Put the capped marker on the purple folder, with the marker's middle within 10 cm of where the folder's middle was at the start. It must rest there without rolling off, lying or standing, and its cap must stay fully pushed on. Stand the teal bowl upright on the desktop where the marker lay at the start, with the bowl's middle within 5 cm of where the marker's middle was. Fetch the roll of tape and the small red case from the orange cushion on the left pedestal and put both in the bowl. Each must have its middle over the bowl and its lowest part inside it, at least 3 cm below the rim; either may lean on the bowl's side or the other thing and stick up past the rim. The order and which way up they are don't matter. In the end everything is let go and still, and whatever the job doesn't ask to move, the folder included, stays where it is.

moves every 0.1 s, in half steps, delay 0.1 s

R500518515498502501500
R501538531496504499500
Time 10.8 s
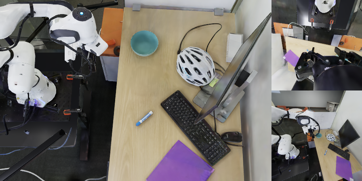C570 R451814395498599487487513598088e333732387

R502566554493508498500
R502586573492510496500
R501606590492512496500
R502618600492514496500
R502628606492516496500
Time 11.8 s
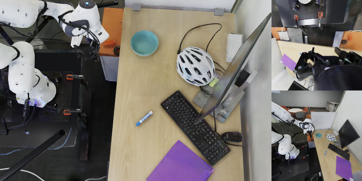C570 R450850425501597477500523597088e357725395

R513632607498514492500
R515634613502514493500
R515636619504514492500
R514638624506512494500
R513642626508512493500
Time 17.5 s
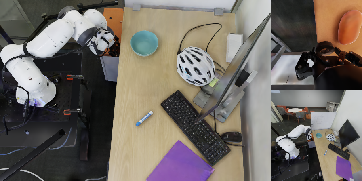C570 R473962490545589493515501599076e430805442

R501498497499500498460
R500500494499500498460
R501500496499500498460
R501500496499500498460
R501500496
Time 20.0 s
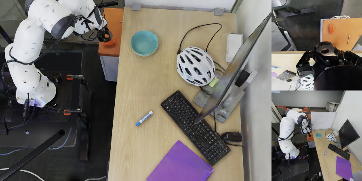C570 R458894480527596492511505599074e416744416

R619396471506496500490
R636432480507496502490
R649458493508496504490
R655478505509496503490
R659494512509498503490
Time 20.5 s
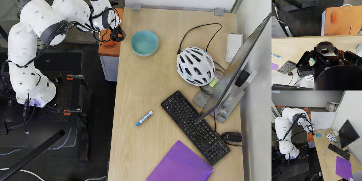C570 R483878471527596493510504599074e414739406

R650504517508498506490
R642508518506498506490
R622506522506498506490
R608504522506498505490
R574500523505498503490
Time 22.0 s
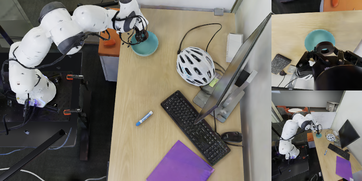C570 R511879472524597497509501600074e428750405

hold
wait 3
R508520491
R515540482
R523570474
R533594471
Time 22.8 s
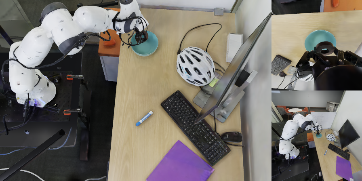C570 R511882471523597496509502600074e429752405

R531602480
R527604492503496497490
R518586503505498494490
R516566510505498494490
R514538510502500493490
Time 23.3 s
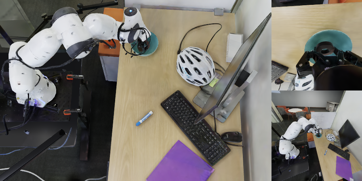C570 R514899466521598496508502600074e436761406

R513516508502500493490
R513502506502500493514
R509498503502500493510
R509498501502500493510
R506500500502500493505
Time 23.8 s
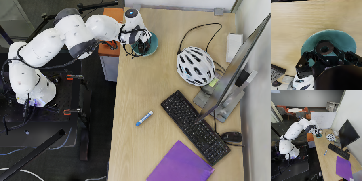C570 R515902468521598497508501600084e437764407

hold
hold
R496502499
R494502500
R493502498
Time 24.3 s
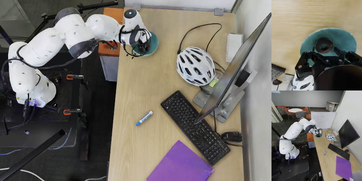C570 R516903468524597498508500600084e437764408

R495500497
hold
hold
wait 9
R497474499499500498500
R494452500499498496500
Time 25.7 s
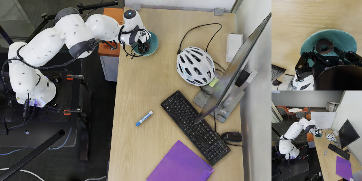C570 R516903468524597498508500600084e437764408

R489418499498496494500
R484394501498496492500
R459374505498492494500
R437366507496490495500
R395396512497488499500
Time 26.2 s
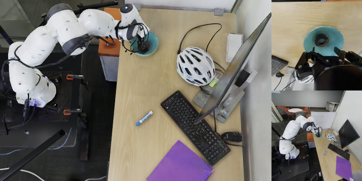C570 R515888470529596499505499600084e430754407

R363428516496486501500
R339468522497484505500
R334492532499484504500
R338516539501482504500
R348530544501482504500
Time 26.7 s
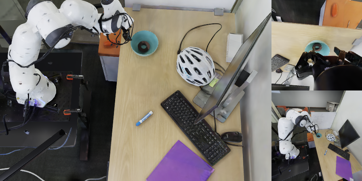C570 R487878476529596502494500600084e416741407

R365550549501482504500
R380566553502482506500
R402588556504482505495
R416610560504484505495
R438636564504486505500
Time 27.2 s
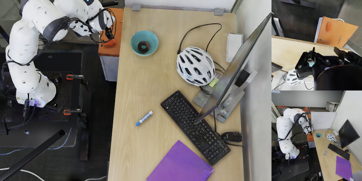C570 R464888483526596506483499598081e413741413

R454654567504486507500
R474666571504488505500
R488674573504490505500
R496678575503494501500
R499678576504496501500
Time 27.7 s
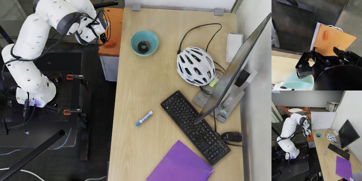C570 R452915491522597508475498597079e420758429

R502666571506498498500
R500654567505500496500
R504632560505502494500
R505614555505502494500
R510580543505502494500
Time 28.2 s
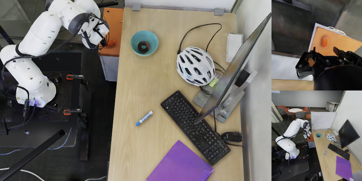C570 R449938499523597509475497597079e424778441

R514552531
R516532522
R516522518
R513518515
R511518513
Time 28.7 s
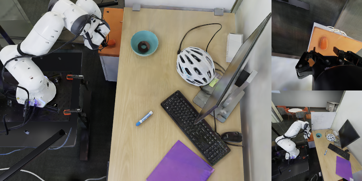C570 R450942501524597510476495597079e425784443

R507518510
R504516507
R501510504
R501504502
hold
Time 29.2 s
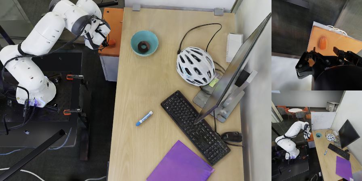C570 R451945503525596511475496597079e425787444

R502496499
R501494497
R501496497
R499496496
R499496498
R499496498
R499496498
R499496498
R499496498
R499496498
R499496498
R499496498
R499496498
R499496496
R499496496
R499498496
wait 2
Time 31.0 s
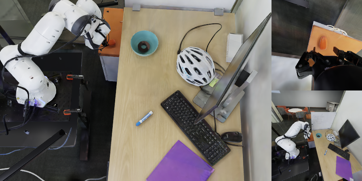C570 R451945503525596511476496597079e425787444

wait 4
R504518507500498500500
R509538514497498499500
R514556519
R515574527
R515586527
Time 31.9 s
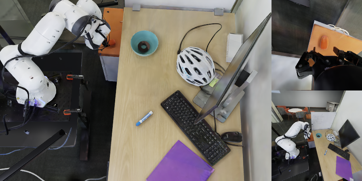C570 R453947503527596509475498597079e425790445

R515592527
R514586525
R514578523
R509558522
R506542519
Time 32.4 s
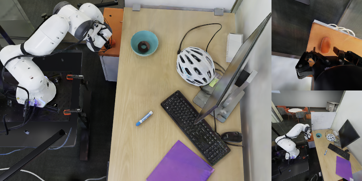C570 R455957504527596508475498597079e426799445

R502530518
R501524516
R499522515
R497522511
R497522509
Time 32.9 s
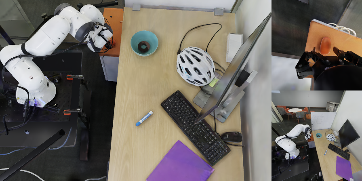C570 R456959506527596509475498597079e426802445

R497516505
R499510504
hold
hold
R498494501
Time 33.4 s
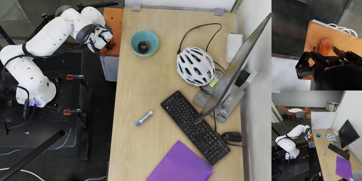C570 R456962506526596509475497597079e427805445

R497494499
R497496499
R497496499
R497496499
R497496497
R499496496
R499496496
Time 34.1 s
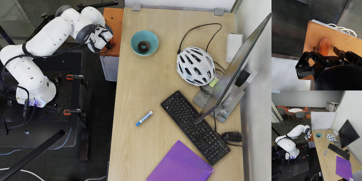C570 R455962507525596510475497597079e427805445

R499496496
R501496496
R501496496
R501496496
R501496497
R501496497
R501496497
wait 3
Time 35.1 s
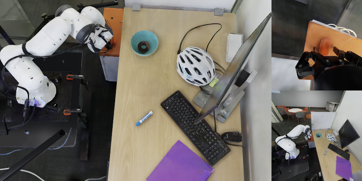C570 R455961506525596510475497597079e427805445

hold
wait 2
R501500502502498499460
R501500502502498499460
R501500502499498498460
R501500502499500498460
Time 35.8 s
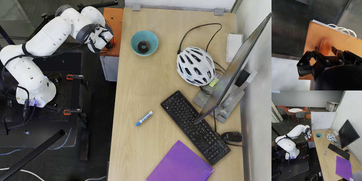C570 R456961506525596510474497597058e427804445

R499502503499500498460
R496506501500500500460
R496506501500500500460
R498506501500500500460
R500506500500500500460
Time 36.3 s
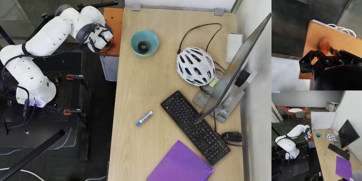C570 R455961506525596510474497596046e427804445

R500506500
R500506500
R500506500
R500506500
R496482495
R492458488499498503490
R490420476497496505490
R492384467496494508490
R499344458494492508490
